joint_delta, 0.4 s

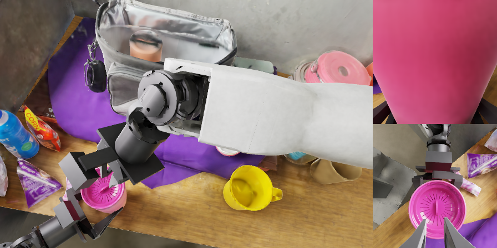R joints -60 -33 85 105 -15 -32 59, 411 97 214, -25 47 -85, 88 47 1, 19. L joints -15 36 -23 -93 22 -20 39, 406 117 53, 44 -89 -12, -90 -44 -1, 71. Camera 302 52 643, 41 -23 -88, -18 -97 16

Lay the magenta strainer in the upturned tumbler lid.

R511518510481508503487499 L500500500500500500500459
